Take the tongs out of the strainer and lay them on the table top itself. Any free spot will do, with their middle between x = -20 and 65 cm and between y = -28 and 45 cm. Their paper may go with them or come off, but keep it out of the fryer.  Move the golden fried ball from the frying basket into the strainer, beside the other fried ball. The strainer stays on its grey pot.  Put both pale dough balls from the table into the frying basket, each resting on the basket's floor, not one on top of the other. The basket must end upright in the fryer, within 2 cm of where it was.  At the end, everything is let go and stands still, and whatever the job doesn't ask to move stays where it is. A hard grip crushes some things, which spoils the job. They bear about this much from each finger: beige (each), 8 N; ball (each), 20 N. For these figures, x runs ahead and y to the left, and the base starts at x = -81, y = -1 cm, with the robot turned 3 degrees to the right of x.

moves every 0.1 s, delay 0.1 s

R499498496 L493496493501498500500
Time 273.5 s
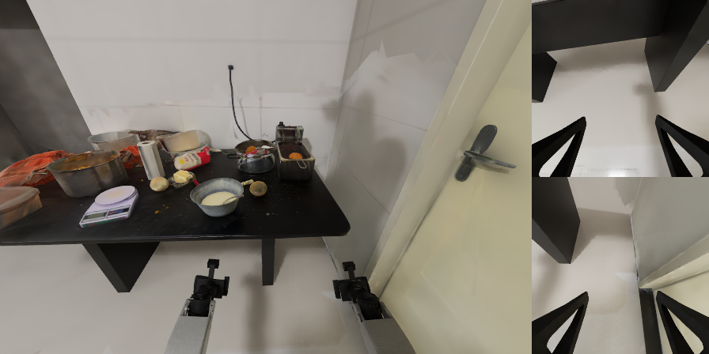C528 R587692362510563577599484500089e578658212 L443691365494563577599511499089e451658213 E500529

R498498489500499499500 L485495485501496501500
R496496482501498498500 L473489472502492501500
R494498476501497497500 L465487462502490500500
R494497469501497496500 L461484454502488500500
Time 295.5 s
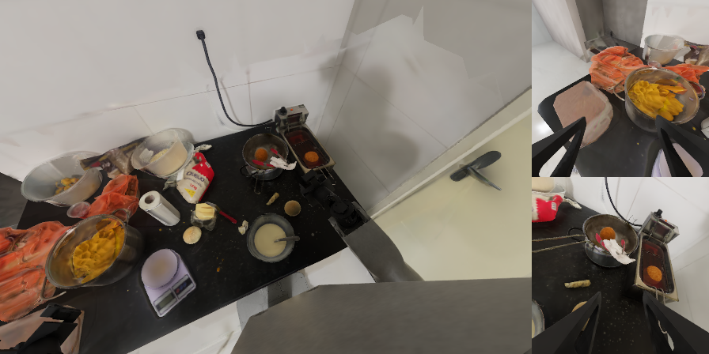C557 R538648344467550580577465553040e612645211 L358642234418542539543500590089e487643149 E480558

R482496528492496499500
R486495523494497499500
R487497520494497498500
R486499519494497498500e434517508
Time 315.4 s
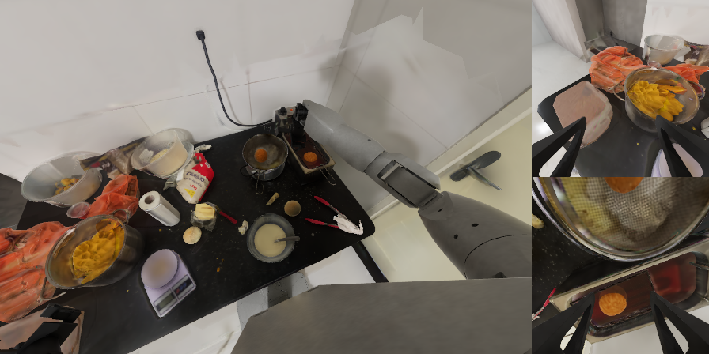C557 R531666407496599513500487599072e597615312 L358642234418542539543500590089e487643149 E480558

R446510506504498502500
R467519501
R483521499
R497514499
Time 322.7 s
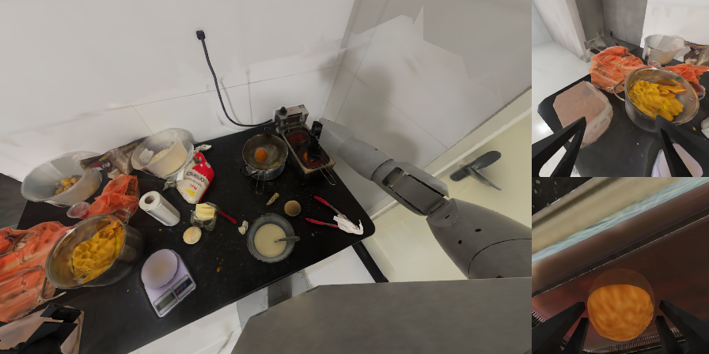C557 R562691403500600500504500600073e608617306 L358642234418542539543500590089e487643149 E480558

R500468502
R502459505503500501500
R501445510506500501500
R499437510506500501500
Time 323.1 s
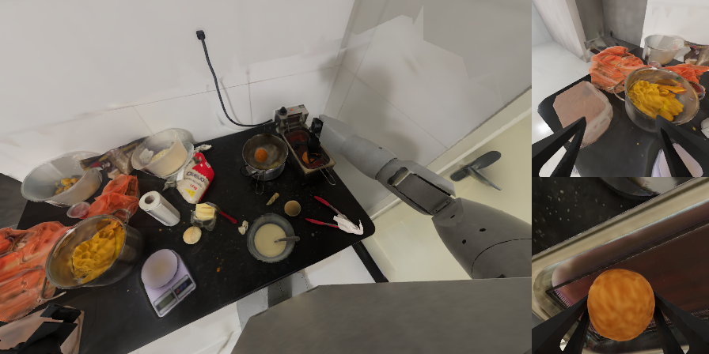C557 R561681401500600500503500600073e611615307 L358642234418542539543500590089e487643149 E480558

R484447510506499502500
R471459512507499502500
R451478511506498502500
R433489510506497503500
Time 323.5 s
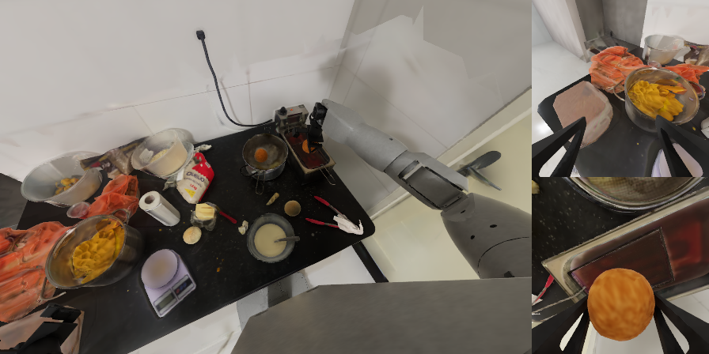C557 R553666404498600507503494600073e610611309 L358642234418542539543500590089e487643149 E480558

R423494509506497503500e454502516
R422493509505498503500e450500515
R436497512505499503500
R445502514506499504500
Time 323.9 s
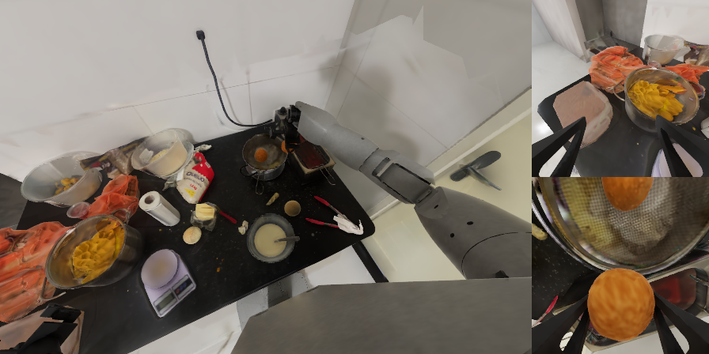C557 R524668406495599512499488599073e595613313 L358642234418542539543500590089e487643149 E480558

R467511508503499502500
R485518503
R497509503
R501500504
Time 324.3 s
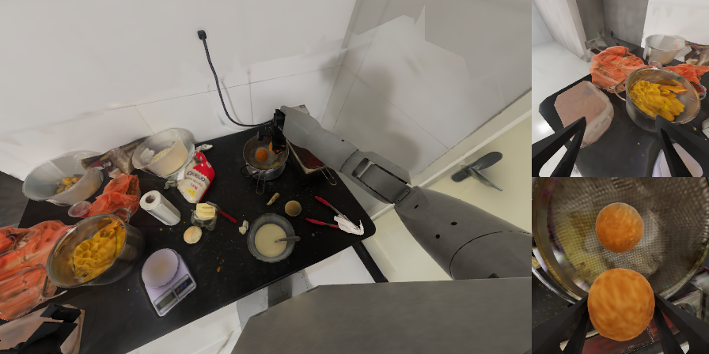C557 R515675408494599514499486599073e585615314 L358642234418542539543500590089e487643149 E480558

R502495504
R501493504
R501493504
R501493504
R501494504
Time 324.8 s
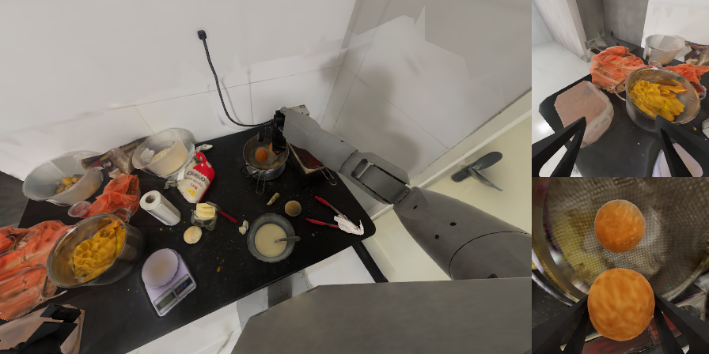C557 R515675408494599514499486599073e584616314 L358642234418542539543500590089e487643149 E480558

R501495503
R500496502
R499497501
R500497501
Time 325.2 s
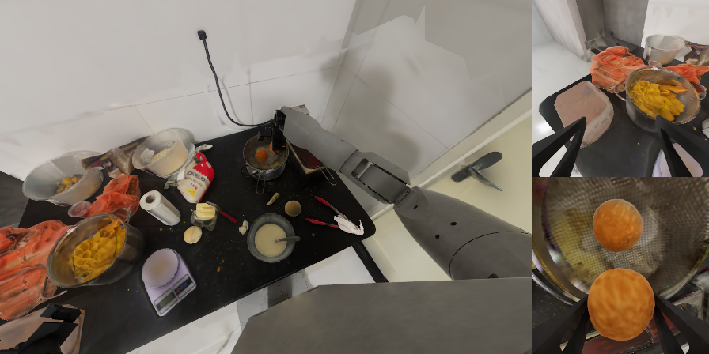C557 R516674408494599515499485599073e584615314 L358642234418542539543500590089e487643149 E480558

R500498500
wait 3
R500508503
R500518505501501500500
R501527504
R498533498
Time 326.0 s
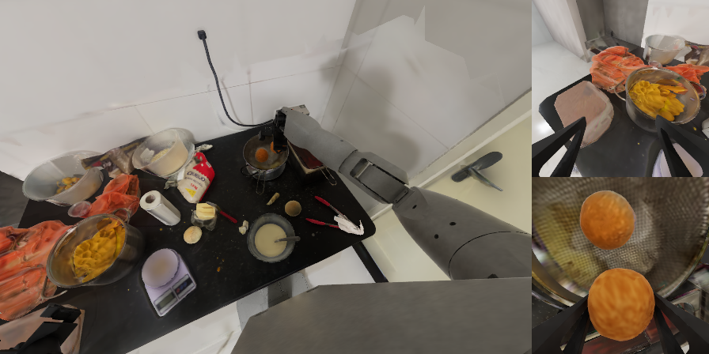C557 R518678412494598518501482598073e582616314 L358642234418542539543500590089e487643149 E480558

R495529495
R496524494
R497520495
R499520496
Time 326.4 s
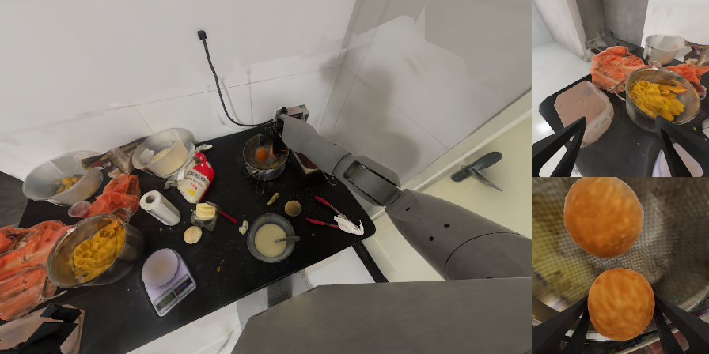C557 R516687412493598517500483599073e578618313 L358642234418542539543500590089e487643149 E480558

R500514496
R501507496
R502504497
R502503497
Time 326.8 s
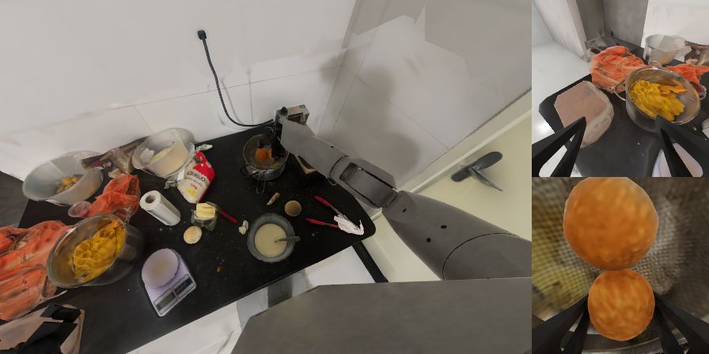C557 R515690411493598517500483599073e576619312 L358642234418542539543500590089e487643149 E480558

R502503497
R502503497
R502503498
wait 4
R500498499500500500517
R499498499500500500517
R500489500500500500511
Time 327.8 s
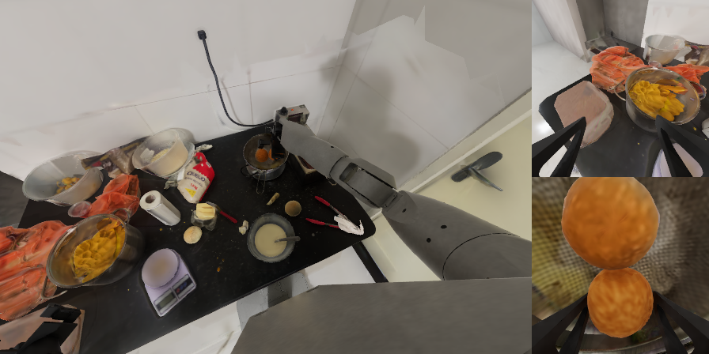C557 R515690411493598516500483599087e577618312 L358642234418542539543500590089e487643149 E480558

R500480500
R500469500
R502462501
R502452498500497499500
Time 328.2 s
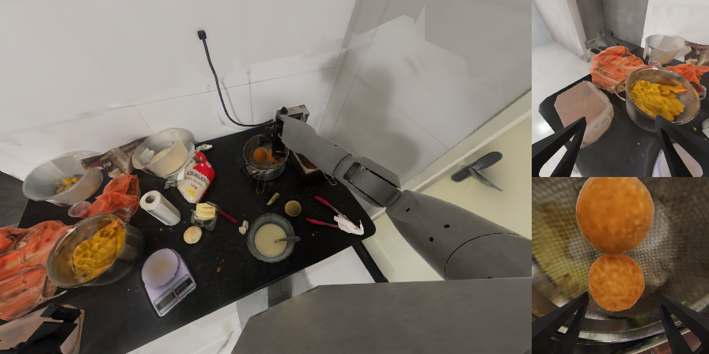C557 R516682410493599515500485599088e581617313 L358642234418542539543500590089e487643149 E480558

R503446494499495499500
R507456479499494499500
R513471465499493498500
R518487449497493498500
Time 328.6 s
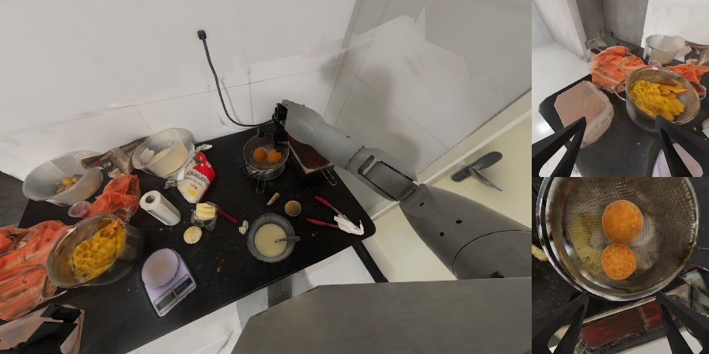C557 R516661403493599514492485599088e593614314 L358642234418542539543500590089e487643149 E480558

R522505435496493497500
R523510429495493497500
R523507428495492497500
R521502430496492497500
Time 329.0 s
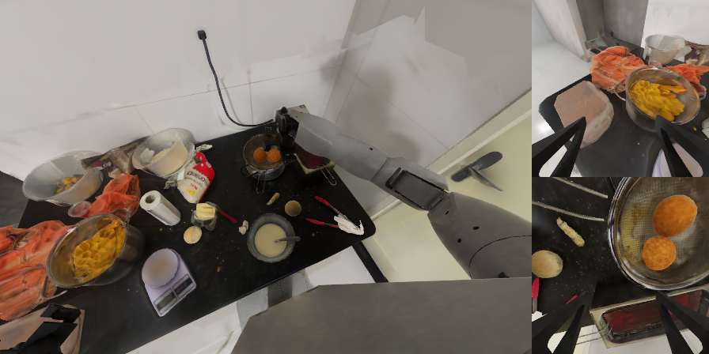C557 R524663377496600508481492598088e611615306 L358642234418542539543500590089e487643149 E480558

R521501431497493498500
R521502431497493498500
R522506429495492497500
R519519438495493497500
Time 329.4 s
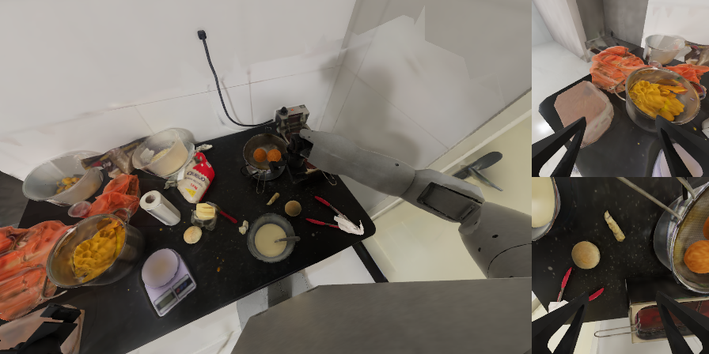C557 R531663351498600504471496596088e626614297 L358642234418542539543500590089e487643149 E480558

R515529448496494498500
R511543465498497499500e512507479
R507551475e504513480
R503542487
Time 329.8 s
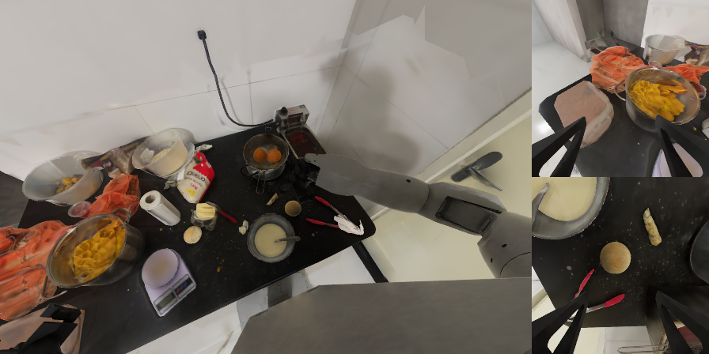C557 R536679337499600501466499594088e633616290 L358642234418542539543500590089e487643149 E480558

R500532492
R498515495
R498503498
R498498499
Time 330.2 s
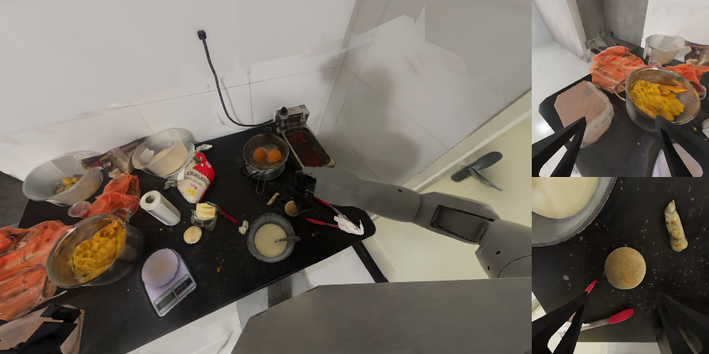C557 R537688334500600499467501594088e632620286 L358642234418542539543500590089e487643149 E480558

R498498499
R499498498
R499498499
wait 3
R498509501
R496519502
R495529502
R496534500
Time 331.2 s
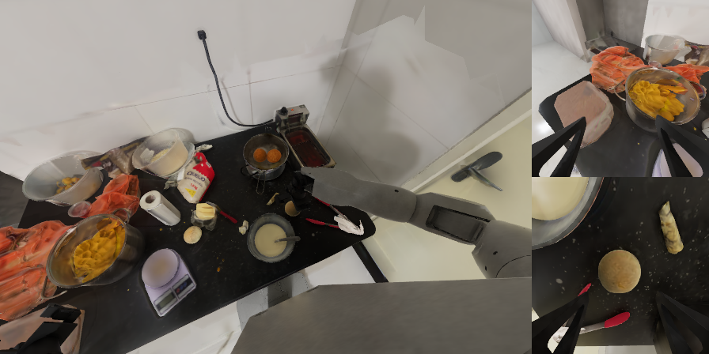C557 R535692337499600501467499594088e629622285 L358642234418542539543500590089e487643149 E480558

R499530496e487517485
R500524494e490515485
R500520493
R500519495
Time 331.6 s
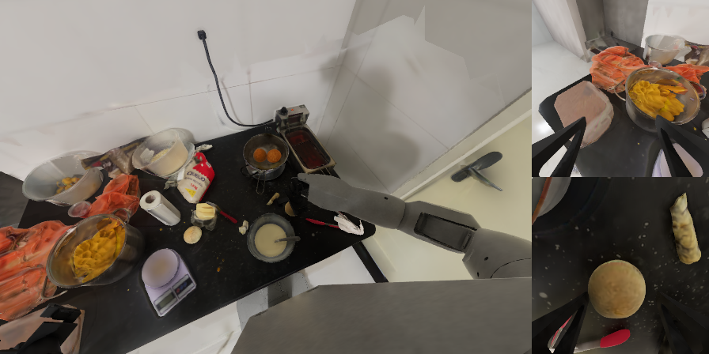C557 R534703336499600500466500594088e626627281 L358642234418542539543500590089e487643149 E480558

R501510498
R500503500
hold
hold
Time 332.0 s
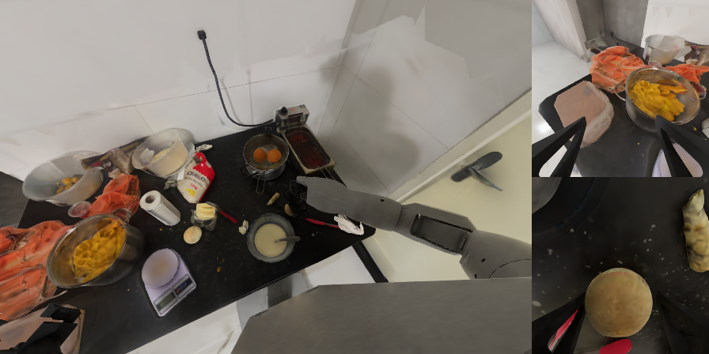C557 R534706336500600500466500594088e625629281 L358642234418542539543500590089e487643149 E480558

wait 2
R501499499499500500495
R501498499499500500495
R500499500500500500495
R500499500500500500495
R501499500500500500495
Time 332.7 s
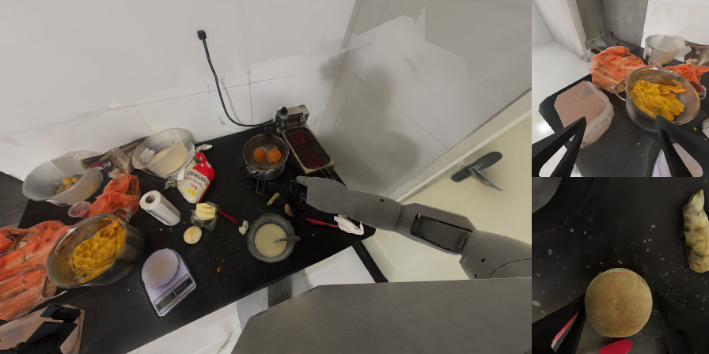C557 R534706336500600500466500594081e624629280 L358642234418542539543500590089e487643149 E480558

R500498500500500500495e497504493
R500498501500500500495e496505492
R499500498500500500495
R499500497500500500495
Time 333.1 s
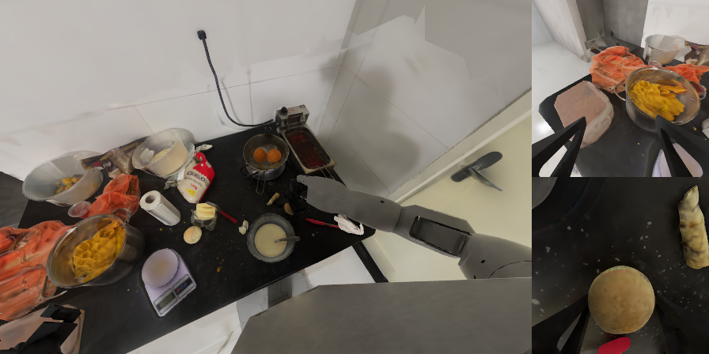C557 R534705337499600500467499594075e624630279 L358642234418542539543500590089e487643149 E480558

R500499499499500500495
R500499499499500500495
R500499499500500500495
R500499500500500500495e497505492
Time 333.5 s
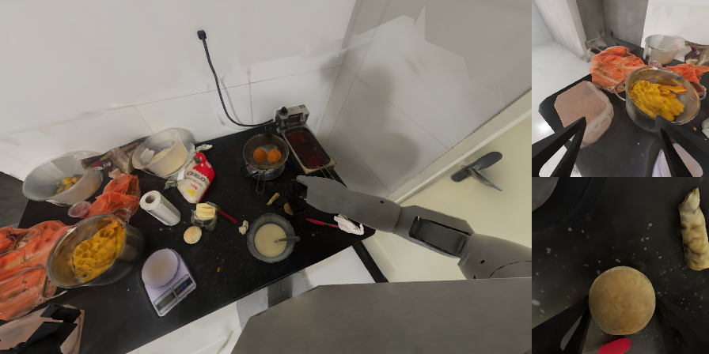C557 R534705337499600500467500594071e623630279 L358642234418542539543500590089e487643149 E480558

Re496505492
R499491497499500500509
R501480500
R501464501
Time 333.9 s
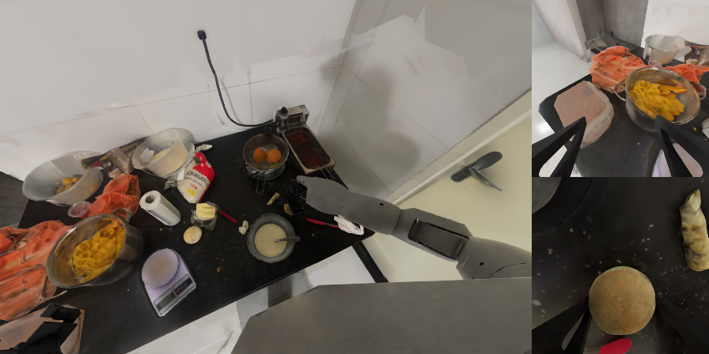C557 R534705334500600497466502594070e624630278 L358642234418542539543500590089e487643149 E480558

R501451507
R502434515503501500500
R501423519504501501500
R504426530504498501500
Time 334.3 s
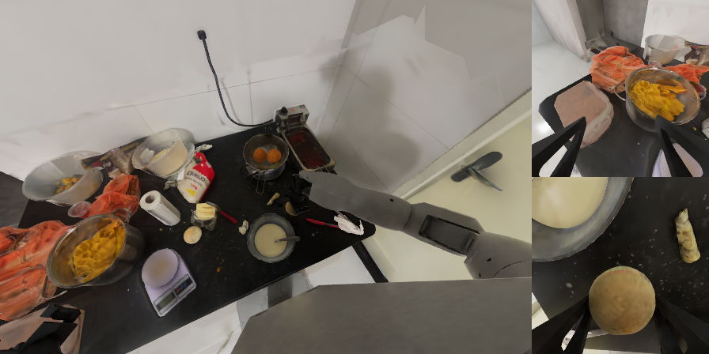C557 R534685332500600495466505594071e628625283 L358642234418542539543500590089e487643149 E480558

R508435539504496500500
R514453554504489500500
R517466564503482501500
R520480572503482500500e498471531
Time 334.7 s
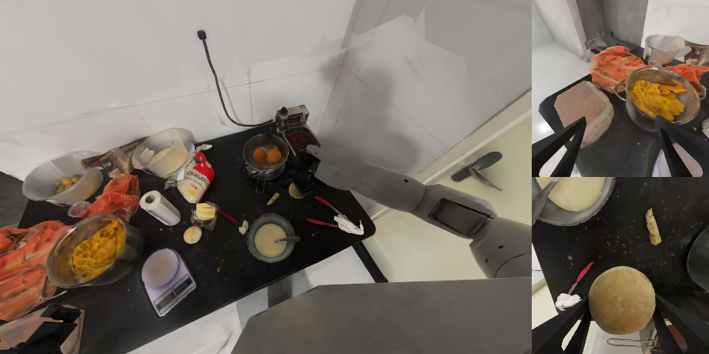C557 R538668348500600496450503587071e629616292 L358642234418542539543500590089e487643149 E480558

R521487574503483500500e495471532
R523487579502481500500e490473532
R525486585503481500500
R523484586504482501500
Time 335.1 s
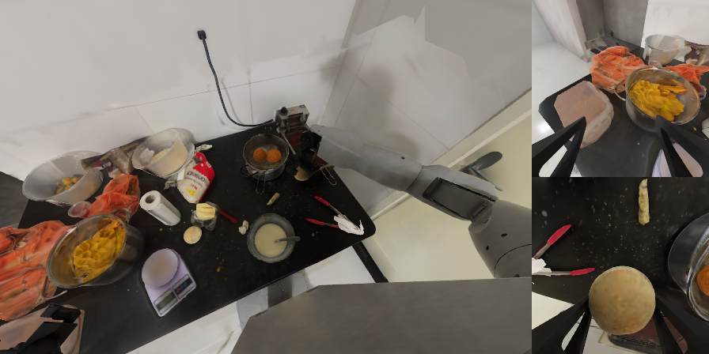C557 R547669373501600496429504570071e626609302 L358642234418542539543500590089e487643149 E480558

R518485578503483501500
R513489568502484501500e472482529
R512491564502485500500e470481529
R513493560502485500500
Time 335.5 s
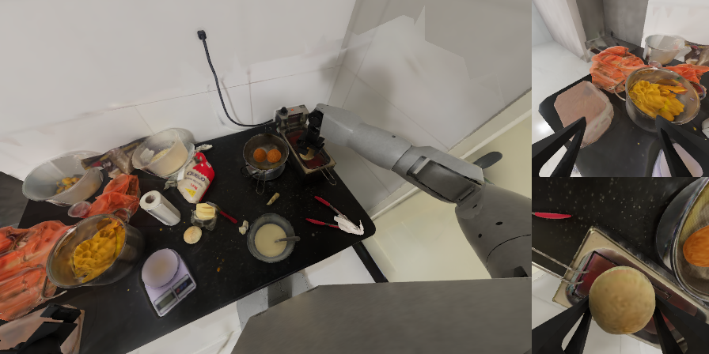C557 R554669398501600496414502551071e617604312 L358642234418542539543500590089e487643149 E480558

R512495557502486501500
R505502537502492501500
R501510520
R497506507
